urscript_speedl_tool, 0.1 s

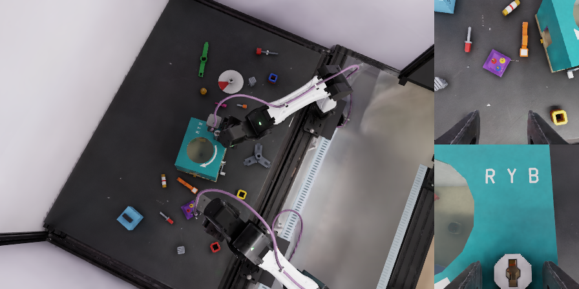R 12 1233 320, -56 81 17, 30 0 95, 39. L -13 1079 29, -41 87 27, 55 0 84, 31. Camera 1369, 0 98 22, 100 0 0

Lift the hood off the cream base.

speedl(in_tool([-0.012, 0.002, 0.013, 0.00, 0.00, 0.00]), a=5) # right
rq_move(139) # right
speedl(in_tool([0.000, 0.000, 0.000, 0.00, 0.00, 0.00]), a=5) # left
rq_move(166) # left
